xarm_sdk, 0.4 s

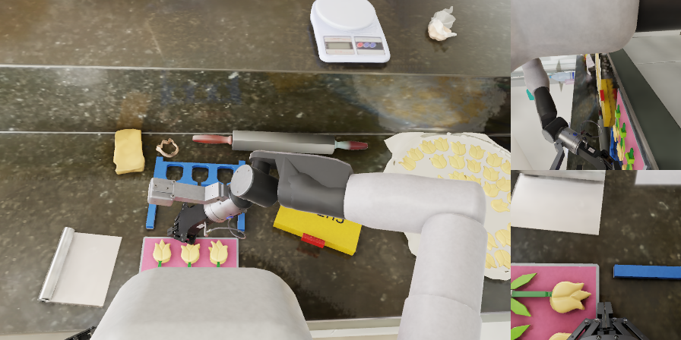R 398 90 13, 3 62 -78, 100 -3 1, 0. L 177 182 78, 43 -90 -2, 3 3 -100, 38. Camera -7 11 846, 56 -11 -82, -6 -99 9
right.set_servo_cartesian([398.3, 90.4, 12.6, 179.5, -38.3, 88.5])
right.set_gripper_position(0)
left.set_servo_cartesian([176.9, 182.2, 78.2, -91.0, 2.2, -154.3])
left.set_gripper_position(465)

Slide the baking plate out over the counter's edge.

right.set_servo_cartesian([377.2, 94.8, 10.0, 180.4, -38.0, 91.8])
left.set_servo_cartesian([159.4, 162.5, 17.1, -90.2, -0.2, -154.6])
left.set_gripper_position(477)
